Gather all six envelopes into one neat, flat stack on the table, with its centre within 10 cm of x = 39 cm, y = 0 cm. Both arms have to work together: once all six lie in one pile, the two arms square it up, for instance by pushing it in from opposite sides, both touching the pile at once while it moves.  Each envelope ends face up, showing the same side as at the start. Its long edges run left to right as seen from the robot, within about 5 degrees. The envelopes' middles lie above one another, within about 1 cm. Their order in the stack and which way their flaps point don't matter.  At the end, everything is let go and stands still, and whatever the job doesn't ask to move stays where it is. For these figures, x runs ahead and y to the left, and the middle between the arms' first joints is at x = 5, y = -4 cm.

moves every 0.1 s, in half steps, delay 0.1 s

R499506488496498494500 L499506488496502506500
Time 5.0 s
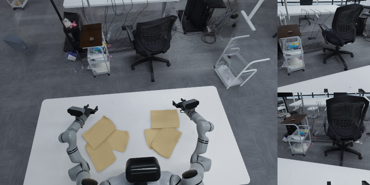C561 R572763376472558577595504532064e586743268 L413761364516558580598500480065e417743258

R500510474493498490500 L498510476491502509500
R499516458487496483500 L493518457485504515500
R501522448485494477500 L489522447483506521500
R500524440484492475500 L488526441480508523500
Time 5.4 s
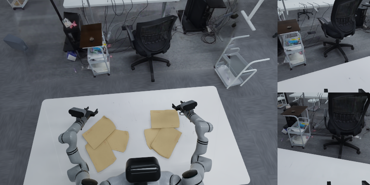C561 R571766368477566571594496535064e587742268 L412764357513566574597508476065e415742257

R502526438482492475500 L490528439478508525500
R502524438480492473500 L488528437476508525500
R502524438480492473500 L488528437476508523500
R500522440482490475500 L486526437476508523500
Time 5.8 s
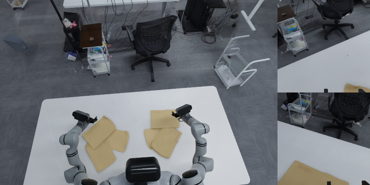C561 R571771355486579559589484542064e589741268 L411770344505578562593519468065e411741255

R500524438481490477500 L488526437476510523500
R500524438479490477500 L488526437477510521500
R500522440479488477500 L488528437477510521500
R500520440479488477500 L488526437477512521500
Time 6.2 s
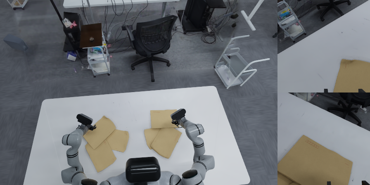C561 R570777342496589546582477552064e590740270 L410775331497588548587526457065e409739254

R500522440479488479500 L490526437477512521500
R500522440479488479500 L488526437475510520500
R500524440479490479500e513482515 L490528437475512518500
R498524440479488481500e515478517 L490524439475512516500e474482494
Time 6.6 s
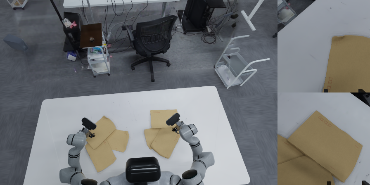C561 R569782329506595532574474562064e590738273 L408781319488594533578529445065e406738254

R502522440477486480500 L490526439475512516500e472478494
R500520440477488480500 L486524437475512518500
R496522440477488480500 L488524437473512516500
R496524438475486482500e500482524 L488522437473512514500
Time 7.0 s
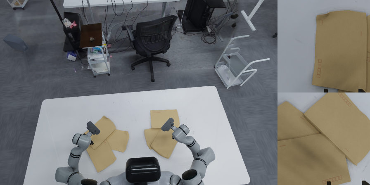C561 R570787316518597517564475573064e590735276 L407787306479597516570526433065e403735254

R496522438475488484500e506474526 L490520439473512514500e478476503
R502518442475486482500 L490522437473514514500e476472504
R500518440475486482500 L488520439473514514500
R498520438473488484500 L490520439471512512500
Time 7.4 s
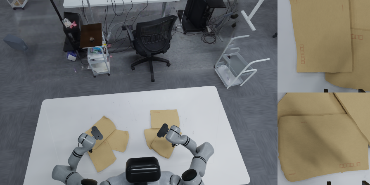C561 R569792303528596501555483582064e588733281 L405791293471596499560518422065e400732254

R498520440473488486500 L492522439471512512500e491484511
R496522440473488486500 L494524439471512510500e489482511
R494524439473488486500 L490524441471514510500
R495532450479490491500e483496515 L493532453477510509500
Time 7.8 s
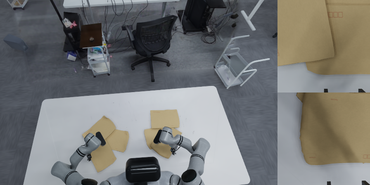C561 R569797290539591486546494589064e585732284 L403796280462591483552505415065e400731256

R494538462482492493500e489492513 L496538464484506507500
R499526480490496495500 L499526480492504503500e491484509
R496522494 L501524492e485476513
R496528498 L494524502
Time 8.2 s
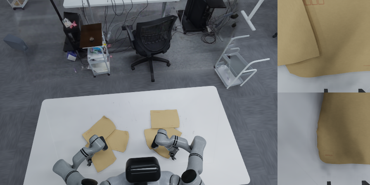C561 R568802285543588480543500590064e583731286 L403803275459588477549500413065e400731257

R498520498e505480514 L498518502
R500518498e507474520 L498516500
R504516506 L500520500e497492508
R502514504 L500516498e495488510
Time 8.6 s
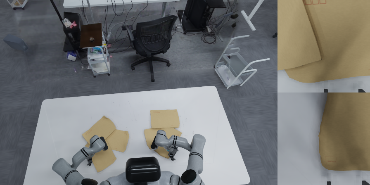C561 R568807284543588480543500590064e583729288 L403807275459588477549500413065e399729257

R500512502 L498510502
R498514500e499490508 L498512502
R498512498e499488510 L498510500
R500506504 L500508500
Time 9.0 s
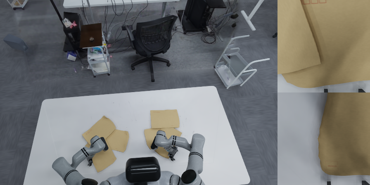C561 R568809284543588480543500590064e583729288 L403809275459588478549501413065e399728258

R502506504 L500508498
R502504502 L500506498e497492508
R500504500 L500504498e497490510
L498502504
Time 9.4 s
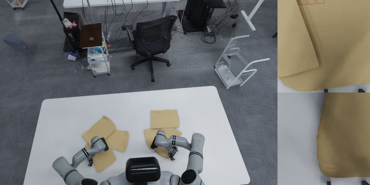C561 R568810285543588480543500590064e583728289 L403810275459588477549500413065e399728258

R500504500e500490506
R500504500e499490508 L500502500
R500504502 L500502500
R500504502 L500504500
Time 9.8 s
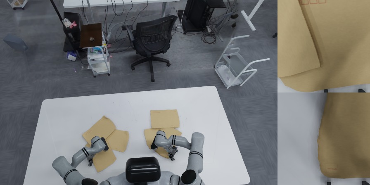C561 R568810284543588480543500590064e582727290 L403810275459588477549501413065e399728259

R500506502 L500504500
R500506502
R500506502
R500506502
R500506502
R500506502
R500506502
R500506502
R500506502
R500506502
R500506502
R500506502
R500506502
R500506502
R500502502 L500500500
R500498502 L500498500
R496500502500498500500 L504500500498498500500
R492500501500496500500 L510500499498494500500
R486500501500492502500 L520500499500490500500
R484500501500490500500 L526500500500488498500
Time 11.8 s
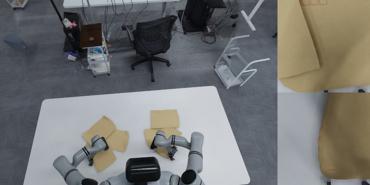C561 R567810285543588481541500591064e581727290 L404811275460588475553500415065e400729260

R478500501500486500500 L534500500500486498500
R474500500500484500500 L538500500500482500500
R468500502500480500500 L550500503500478500500e526504532
R462500502500476502500 L556500506500476500500e530500536
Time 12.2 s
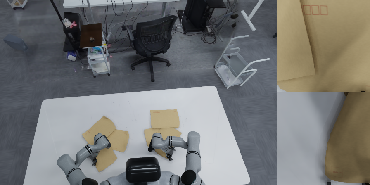C561 R562810285545588485531500595064e576728292 L412811275463588470564501424065e405731264

R460500501500474502500 L561500512500476498500
R458500501500474500500e451494515 L563500512500472498500
R458500503500474500500e449492515 L561500514500472498500
R458500505500476502500 L559500514498474498500
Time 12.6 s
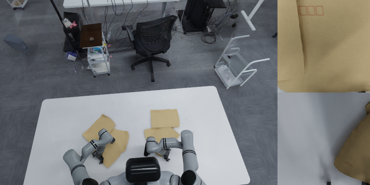C561 R555810285547588494513500599064e567728294 L423810277470588463578501438065e411732270

R464500504500478500500 L555500516498476498500
R466500504500480500500 L551500515500478498500e526490530
R470500504500480500500 L545500517500480500500e522486530
R472500504500482500500 L541500519500482500500
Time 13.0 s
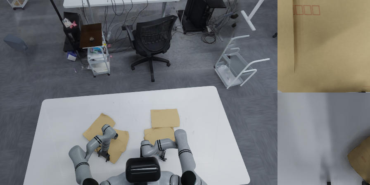C561 R548810286547588500499500600064e560727295 L433811280477588458588500452065e418732275

R474500502500484502500e471486508 L539500519502482500500
R474500504502484504500e477484511 L539500519502482498500
R476500504499486512500 L533500516500486498500
R480502503497488518500 L527500514500488498500
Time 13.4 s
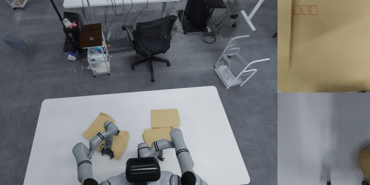C561 R543811287543590505487501599064e558725296 L440811283483588456593500464065e422731278

R488502505497490522500 L525500514500488500500
R486502505496490526500 L525500516500486500500
R486502505499492520500 L525500516500488498500
R488502505499494512500 L521500513500490498500
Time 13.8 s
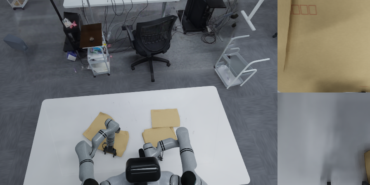C561 R540811287529596506480500598064e565724297 L444811286487588455596500472065e425730280

R498500504500496506500 L512500503
R506498504 L504500496
R512496505 L501496490e484494499
R512494503 L497492486e480492499
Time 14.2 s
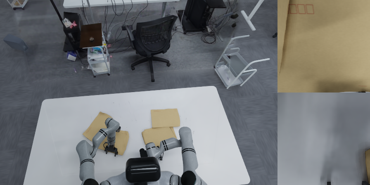C561 R540810288526596506478500598064e568722297 L446810285488588454597500474065e425729281

R512474503 L495474490
R510458503 L495458490
R510444507 L494446494
R506438504 L494440496
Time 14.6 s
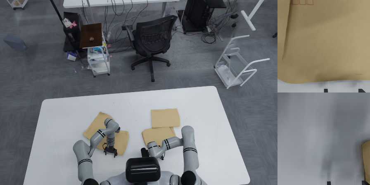C561 R542803288526596505479500598064e570719298 L445803283488588454597499474065e422727281

R504462504 L496462500
R504488504 L498486502e491484507
R504498502 Le494488506
hold
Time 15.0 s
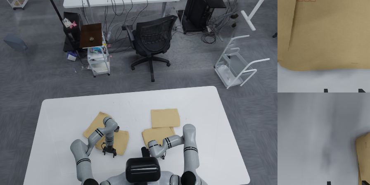C561 R542799288526596506478500598064e570717300 L445798283488588454597499475065e420725282

hold
hold
R503498514504506500500 L497500514506498502500
R504498528508514503500 L492500528510496503500
R505500546512524505500 L487502545516496503500
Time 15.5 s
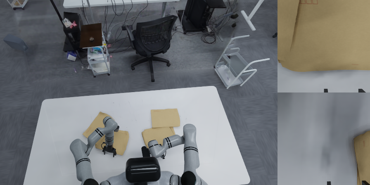C561 R543798291526596507482497598064e572716300 L444798285488589457597501476065e419723282

R506502557516528507500 L482502555518494503500
R510502565517532509500 L480500563520492503500e485472509
R510502567517534509500 L480500565522490505500e485472509
R512502569517534509500 L480500565522490503500
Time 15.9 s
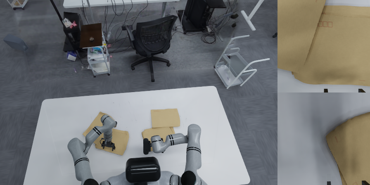C561 R544798303523597513505485599064e577715299 L441798297488594469598507482065e417720283

R510502569515532511500 L480502565522492503500
R512502569515534511500 L478500567522492503500
R512502569517534511500 L480500565522492503500
R510502567515532511500 L480500565522490501500
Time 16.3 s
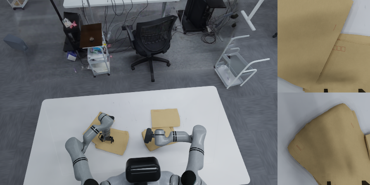C561 R546799319518596520531475592064e582714297 L437799312487598485599512489065e415717284

R510502567515532513500 L480502565520490501500
R510502567515534513500e517514485 L478502565520490501500
R512502565515534513500e513518487 L480500565522492501500
R508502563513532515500 L480500565522490501500
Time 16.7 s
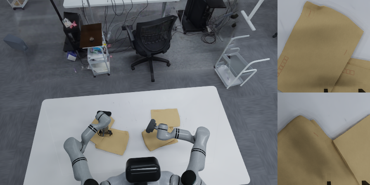C561 R548799331516595526552469580064e585716295 L434799324487599497599513496065e414716284

R506502565513532515500 L478500563522490501500
R508500567515532515500 L478500563522490499500
R508500565513532517500 L478500563520490499500
R508502565513532517500 L476500563520490499500
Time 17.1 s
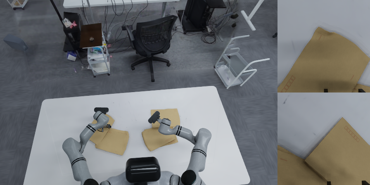C561 R549798344512594532572470563064e586717294 L429799337486598512599513505065e413716283

R508502567513532517500 L480498563522492499500
R506502565511530519500 L480498563522490499500
R506500565511530519500 L476500561520490499500e504514494
R508502565513530519500 L480500563520492497500e506516494
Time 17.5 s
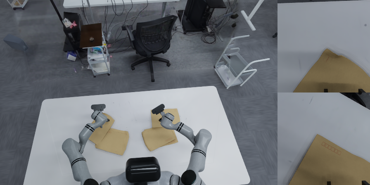C561 R552798358508592538587475542064e585719294 L425798351486595526598511514065e413717283

R504502564513530519500 L482504559520492497500
R504502564511530519500 L482502559520492497500
R504500564511528521500 L482502561520492495500
R502500564511528521500e476514504 L482502561520492495500
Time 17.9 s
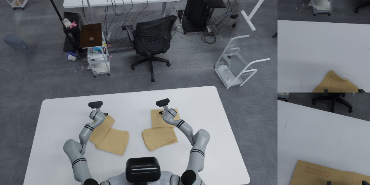C561 R553798372504589545597485520064e582720294 L421798363486591539598506521065e414719282

R504502556509526519500e472512504 L483504553518492497500
R498504536505516512500 L492504536512494497500
R496510528505512510500 L496508528510498497500
R496516528505512510500 L496514526508498499500
